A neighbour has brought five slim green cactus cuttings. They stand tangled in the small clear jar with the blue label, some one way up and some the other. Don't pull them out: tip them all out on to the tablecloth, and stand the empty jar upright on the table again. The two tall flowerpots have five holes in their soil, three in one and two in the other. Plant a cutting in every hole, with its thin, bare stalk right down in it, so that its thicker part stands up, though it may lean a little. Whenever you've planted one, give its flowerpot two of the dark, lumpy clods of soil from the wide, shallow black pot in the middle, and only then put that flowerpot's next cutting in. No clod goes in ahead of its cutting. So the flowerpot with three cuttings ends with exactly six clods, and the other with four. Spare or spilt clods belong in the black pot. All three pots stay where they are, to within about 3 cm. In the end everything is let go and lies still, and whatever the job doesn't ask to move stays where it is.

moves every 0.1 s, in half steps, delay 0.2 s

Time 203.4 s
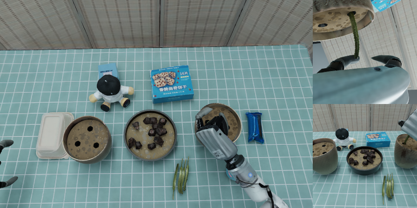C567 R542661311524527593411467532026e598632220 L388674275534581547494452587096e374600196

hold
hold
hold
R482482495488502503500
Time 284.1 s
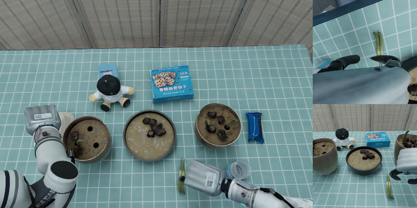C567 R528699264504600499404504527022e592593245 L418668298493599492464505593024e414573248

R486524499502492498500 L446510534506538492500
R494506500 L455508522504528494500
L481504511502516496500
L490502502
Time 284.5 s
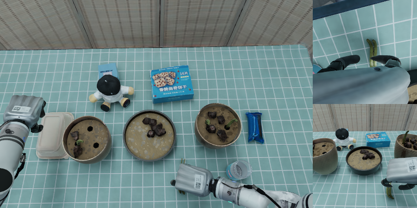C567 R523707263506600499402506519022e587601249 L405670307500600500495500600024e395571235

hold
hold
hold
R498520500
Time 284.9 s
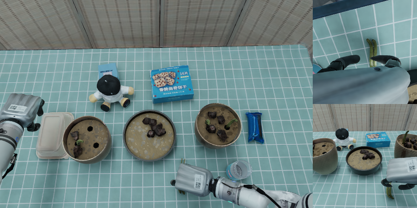C567 R523707263506600499402506519022e587602249 L404670307499600500498500600024e393571232

R498538500
R500540498
R500528498
R500518498
R502514496
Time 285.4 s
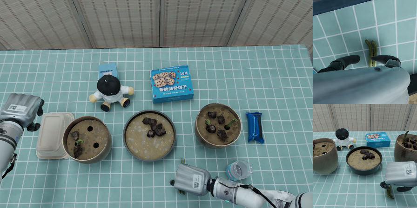C567 R523713263506600499402506518022e586606249 L404670307499600500497500600025e393571232

R506508496
R510506494
R530504491
R548504490
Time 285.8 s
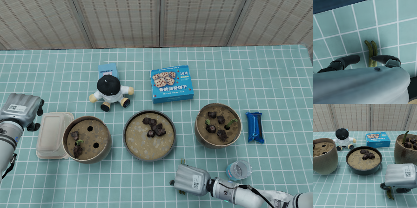C567 R523715263505600500402505518022e587608248 L404670307500600500497500600025e392571232

R554504490
R546502490
R530502493
R514498497
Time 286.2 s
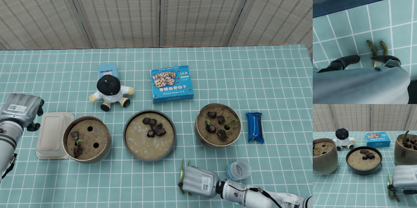C567 R531715261505600499402505518022e589608246 L404670307500600500497500600025e392571232

R504490498
R484476501
R464464506
R472474507
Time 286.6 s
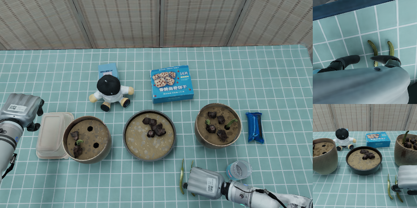C567 R532713261506600499402506518022e590606246 L404670307500600500497500600025e392571232

R492492502
R504504498
hold
hold
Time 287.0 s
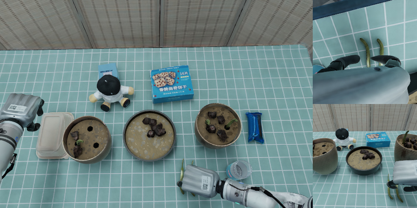C567 R528709262505600499402505518022e589603247 L404670307500600500497500600025e392571232

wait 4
R484496495510488502500
R468490493520476505500
R454488488526468505500
R452488490528466505500
R460494492522472505500
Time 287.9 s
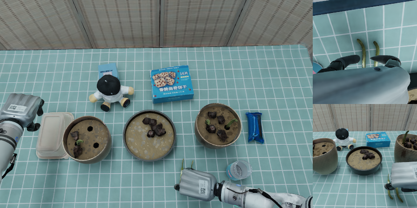C567 R525709261504599510400503508022e588604248 L404670307500600500497500600025e392571232

R470502497516480505500
R484504497508490502500
R492500500
R496496502
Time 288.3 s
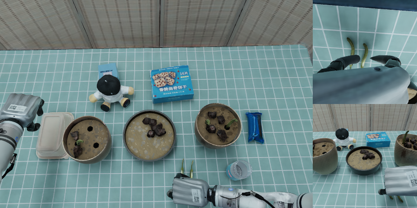C567 R518709259498597524400501490021e586607248 L404670307500600500497500600025e392571232

R496496502
R498498500
R498498502
hold
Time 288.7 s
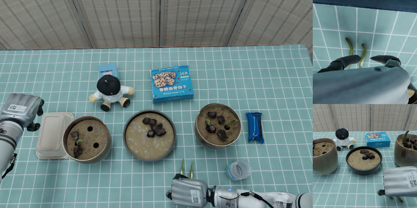C567 R518708260498597524401501490021e586609248 L404670307500600500497500600025e392571232

R498516500
R500536500
R500538498
R500528498
R500518498
R500514496
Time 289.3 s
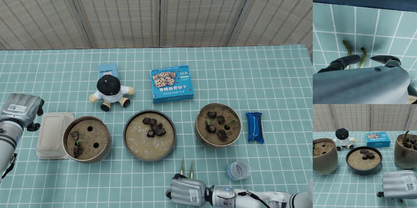C567 R517714260498597524401501490021e585613248 L404670307500600500497500600025e392571232

R500512496500500500492
R500510496498500500492
R500506498498500500487
R500502498500500500491
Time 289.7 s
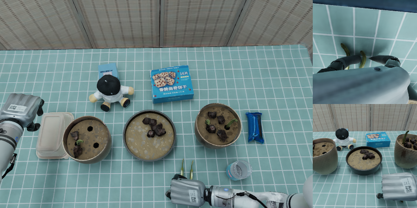C567 R517717260498597524400501490013e584616247 L404670307500600500497500600025e392571232

hold
hold
hold
R496478502498502502500
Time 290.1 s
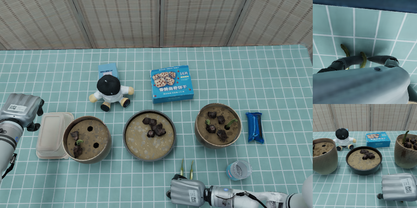C567 R517717260498597524401501490005e584614248 L404670307500600500497500600025e392571232

R490456506494502504500
R473426521488508509500
R457410530479514513500
R469442525488508509500
R491482512
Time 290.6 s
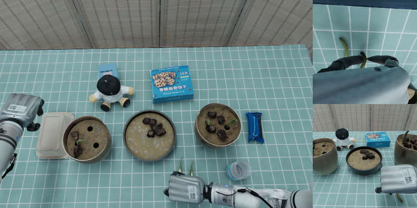C567 R512704262493599513400493497005e584608250 L404670307500600500497500600025e392571232

hold
hold
hold
hold
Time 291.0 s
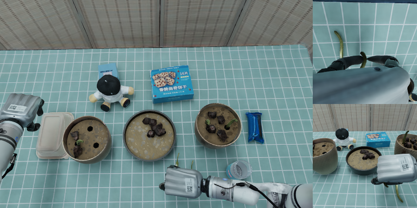C567 R511702263492599513400492497005e583603251 L404670307500600500497500600025e392571232

R481468511492506506500
R465436522483512511500
R446414536479516517500
R442412537475516517500
R438414541473518519500
R436418543471518521500
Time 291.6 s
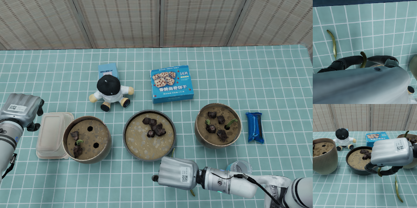C567 R502687268482598497402483510005e580595253 L404670307500600500497500600025e392571232

R432422543469520521500
R428424547469520521500
R424430547465522522500
R422436551465524524500
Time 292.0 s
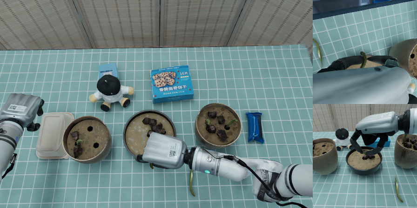C567 R490673276468593480407474527005e576589255 L404670307500600500497500600025e392571232

R420444548463524524500
R420448546463524524500
R420456548463524524500
R418460546463524524500
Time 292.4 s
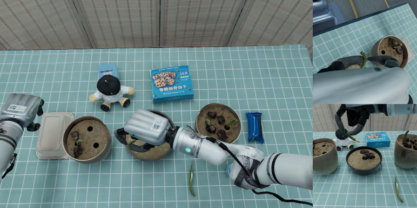C567 R473659287446575463421469553005e569589257 L404670307500600500497500600025e392571232

R418470546463522524500
R418474544461522526500
R420488544461524524500
R418494544461524524500
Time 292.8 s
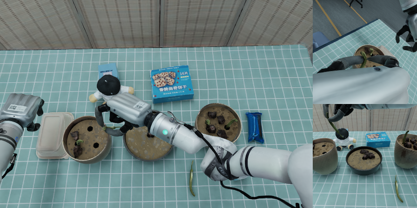C567 R456652297427552456437473573005e560594260 L404670307500600500497500600025e392571232

R422516541463522522500
R428534537465520522500
R453548520475512513500
R476550509488506505500
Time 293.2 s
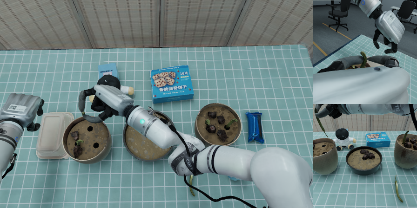C567 R441654306413527459454485588005e549604260 L404670307500600500497500600025e392571232

R492528504
R498512500
hold
hold
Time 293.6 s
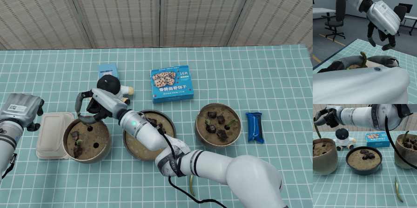C567 R438660307411523460457489589005e543612259 L404670307500600500497500600025e392571232

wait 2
R496512498
R494522498
R496528496
R502530498
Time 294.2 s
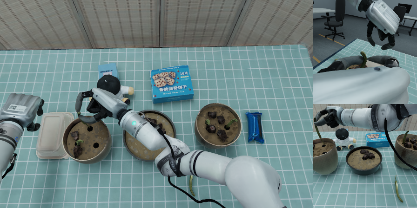C567 R438662307411522460457489590005e543613258 L404670307500600500497500600025e392571232

R504532498
R504532498
R502524498
R500520498
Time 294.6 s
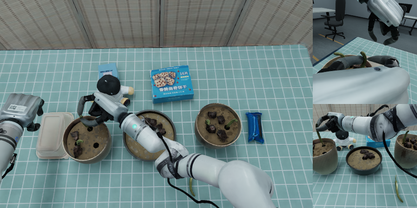C567 R438668307411522460457489590005e541618256 L404670307500600500497500600025e392571232

R500512500502500500532
R500506498502500500532
R502502498500500500519
R502500500500500500505
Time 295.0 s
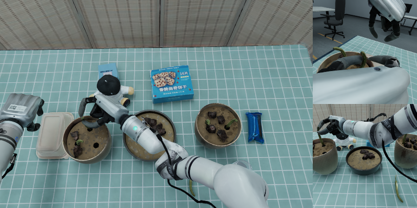C567 R438670307411523460457488589023e540620255 L404670307500600500497500600025e392571232

hold
hold
hold
R502484496
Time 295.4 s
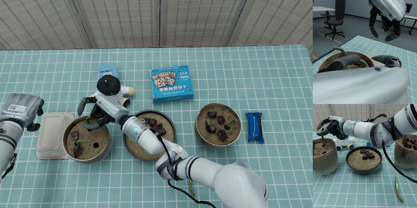C567 R438671307411523460457489590025e541619256 L404670307500600500497500600025e392571232

R504470490
R504446492
R504432496
R502452500
R498482500
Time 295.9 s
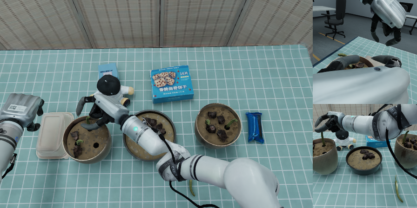C567 R439662305411524460457489589025e544615258 L404670307500600500497500600025e392571232

R496502496
R498500496
hold
hold
hold
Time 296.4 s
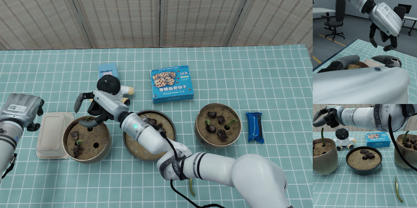C567 R439660305411523460457489590025e546611259 L404670307500600500497500600025e393571232

hold
R535488488510492490500 L526470503502508502500
R571474473521484481500 L552440506502514504500
R603474473527482477500 L579428514504524506500
R612482467531480475500 L593434514504528506500
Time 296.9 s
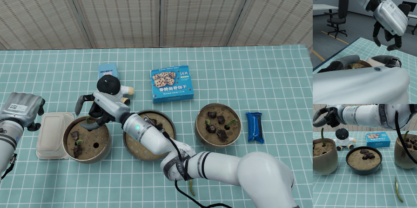C567 R445657302415531457451485586025e552606259 L409665308498600500502500600025e395568232

R616494463531478473500 L608454513504530506515
R616494463531478473500 L611466515504532508515
R616500463531478471500 L616488513504534508509
R614502463533478471500 L618502513504534508500
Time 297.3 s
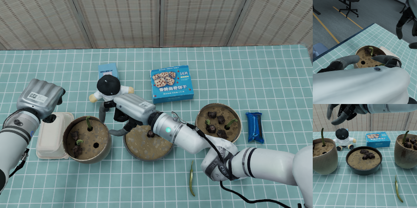C567 R468655294430555454435478573025e568591257 L428655311493600504523498597035e401562234

R614506461533478473500 L616520513504534508500
R614510461531478473500 L611528515504534508500
R616512461531478471500 L608544513504532508500
R614512461531478473500 L606550513504530508500
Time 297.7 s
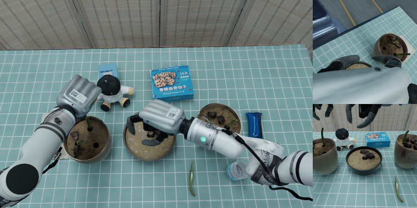C567 R488656287448575459422477558025e579581251 L449657313489599508543498590036e408565241

R614514461531478473500 L598562510504530508500
R614518461531478473500 L594568512504528508500
R612518459529478473500 L584582508502526508500e554572536
R610520459529478473500 L580586506502524506500
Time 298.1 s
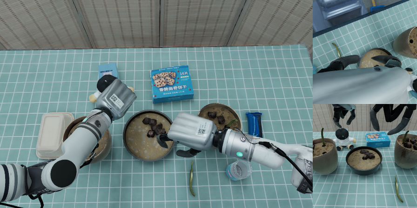C567 R513659279473593474408483536025e587571242 L471670316485598514562498578036e418579251

R608522459529480475500 L566594503502520506500
R606524459527480475500 L556598502502518504500
R586522466519484481500 L532584499500510502500
R563516475515490485500 L514566497
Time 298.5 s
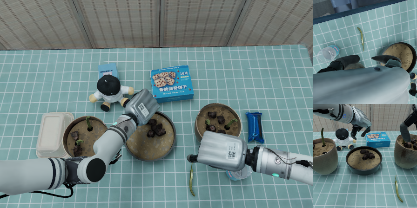C567 R535663271494600493402495519025e592566235 L485688318484597518573499568036e427594256

R533508487508496492500 L504534498
R510502494 L500512498
hold
hold
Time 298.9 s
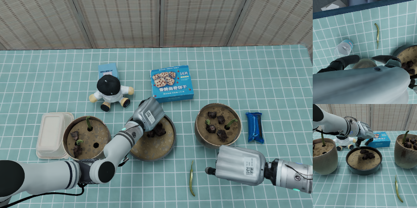C567 R543665268500600500401500514025e594565232 L487696318484597518574500567036e429604256

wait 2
L500522502
L500544500
L502548494
L502538494
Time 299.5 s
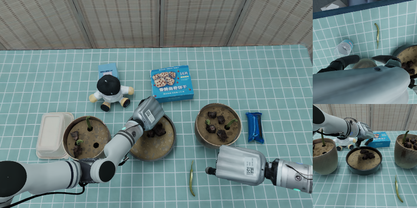C567 R543665268500600500401500514025e594565231 L487700319484597519574500567036e430606256

L500524498
L500520496
L500516498500502500490
L500514498500502500490
